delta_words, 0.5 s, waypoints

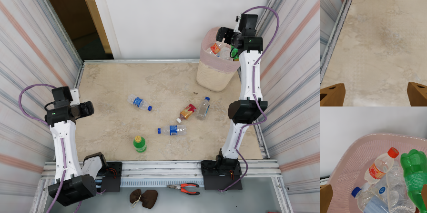R 341 578 723, 6 52 85, 98 15 -16, 92. L -379 725 394, -17 83 53, 95 0 30, 63. Camera 962, -1 87 49, 100 1 0

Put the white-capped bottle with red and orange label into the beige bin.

R left 26 up 33 near 74 tipnear 6 ccw 5 tipright 11 open 1 L right 0 tipaway 0 open 1
